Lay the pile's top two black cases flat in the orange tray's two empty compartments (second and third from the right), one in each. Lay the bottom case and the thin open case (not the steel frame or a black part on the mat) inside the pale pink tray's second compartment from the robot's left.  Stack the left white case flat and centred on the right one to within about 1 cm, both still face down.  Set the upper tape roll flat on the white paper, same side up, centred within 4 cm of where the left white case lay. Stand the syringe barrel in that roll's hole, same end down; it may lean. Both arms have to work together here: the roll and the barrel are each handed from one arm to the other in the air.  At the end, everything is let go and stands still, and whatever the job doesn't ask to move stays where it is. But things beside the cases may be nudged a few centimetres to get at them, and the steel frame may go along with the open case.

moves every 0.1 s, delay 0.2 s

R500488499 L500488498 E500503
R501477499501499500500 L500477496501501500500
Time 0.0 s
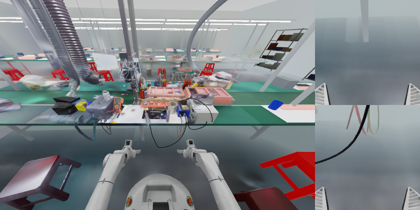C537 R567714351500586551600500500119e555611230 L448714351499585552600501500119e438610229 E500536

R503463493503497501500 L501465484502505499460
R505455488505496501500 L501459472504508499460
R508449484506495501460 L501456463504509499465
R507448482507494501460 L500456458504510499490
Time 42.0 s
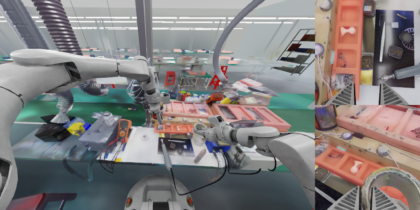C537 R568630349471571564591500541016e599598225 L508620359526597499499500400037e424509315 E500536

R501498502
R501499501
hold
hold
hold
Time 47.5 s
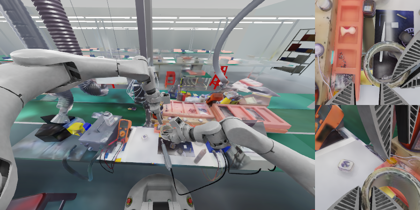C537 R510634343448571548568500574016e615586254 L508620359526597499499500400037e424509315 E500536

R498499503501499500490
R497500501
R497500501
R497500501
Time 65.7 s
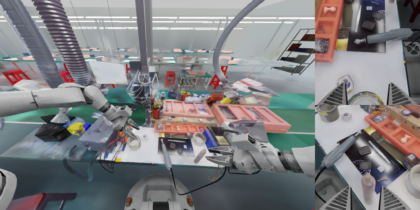C538 R569625306452577541566501576043e618550188 L468627338553585499498500400064e382518273 E500536

R496507508
R496506508
R494509509
R494511509
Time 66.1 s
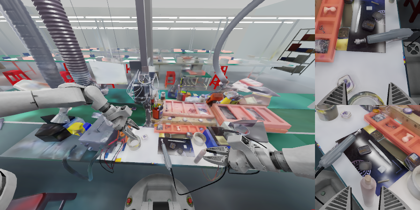C538 R567629308452577541566501576043e619552191 L468627338553585499498500400064e382518273 E500536

R497507507
R498505507
R497505507
R498503505501500500470
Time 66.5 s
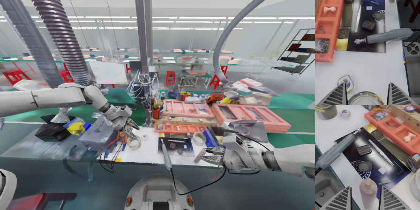C538 R565632309452577541565501576043e620553193 L468627338553585499498500400064e382518273 E500536

R500501504501500500470
R500500503501500500485
R500500503501500500489
R500499503501500500489
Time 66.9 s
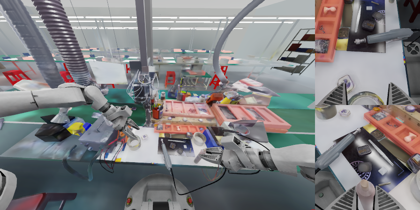C538 R564633310452577541565500576025e621554194 L468627338553585499498500400064e382518273 E500536

R500499503501500500490
R500495502
R500491501
R495479504
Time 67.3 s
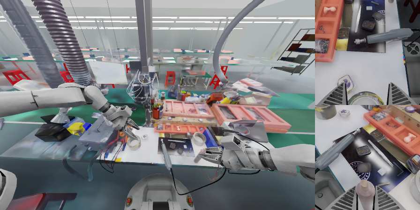C538 R565633311452577542565500576024e621554194 L468627338553585499498500400064e382518273 E500536

R488471505
R485465507
R485464509
R491478506
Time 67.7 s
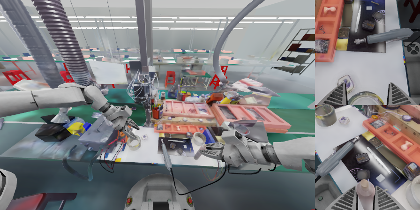C538 R562622313452577542565500576024e622555197 L468627338553585499498500400064e382518273 E500536

R496492502
R498499499
R498499499
hold
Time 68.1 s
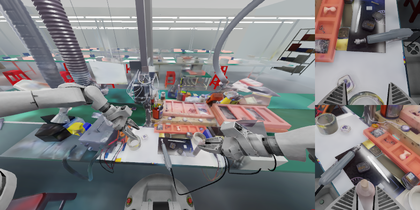C538 R560617315452577542565499576024e624556202 L468627338553585499498500400064e382518273 E500536

R499499499
R500500499
hold
hold
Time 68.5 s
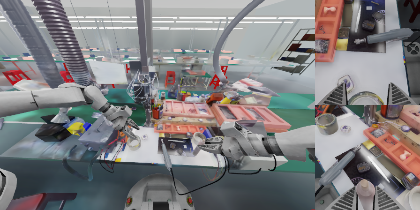C538 R560617315452577542565499576024e624556202 L468627338553585499498500400064e382518273 E500536

R498500500500500501490e500502501
R494499503500501502490e499505503
R487497509501501504490e499510507
R483495515502501505490e499514511
R478493519503501506490e498518514
R474492523504501507490e498522517
R470489525504501508490e497524521
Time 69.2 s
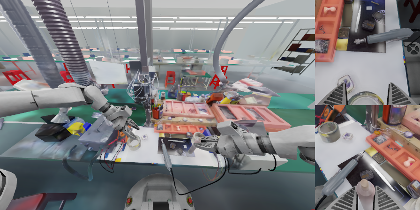C538 R552616318447572544566503575024e624561206 L468627338553585499498500400064e382518273 E500536

R467487527504501509490e497525526
R464486528504500508490e497524531
R463484529504500508490e498523536
R462484528504499507490e498521539
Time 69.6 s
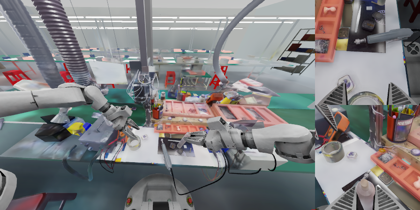C538 R537613326438564546565509575024e623570215 L468627338553585499498500400064e382518273 E500536

R462485526503498506490e498518543
R464485524502498504490e498514546
R467487523502498502490e499510548
R471490521502498500490e499505547
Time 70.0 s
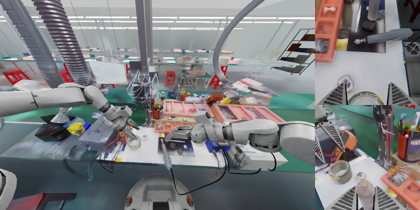C538 R520609333431557545562515577024e622577230 L468627338553585499498500400064e382518273 E500536

R475492520501498499490e499500546
R480495518501498497490e500496546
R486498519501499495490e500492544
R492500518501500493490e501488541
